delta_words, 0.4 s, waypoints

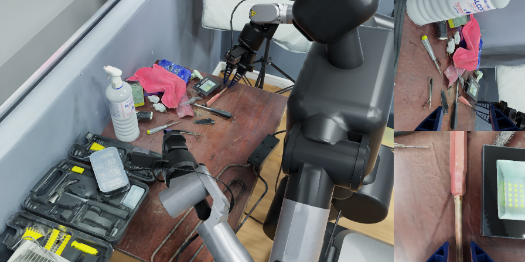R 116 1109 1147, -43 82 -39, -77 -10 63, 18. L -89 897 707, -26 43 86, 7 -88 46, 41. Camera 1131, 0 77 63, 100 0 0

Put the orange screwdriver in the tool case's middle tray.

R left 2 down 10 near 3 tipaway 0 close 3 L right 0 close 1
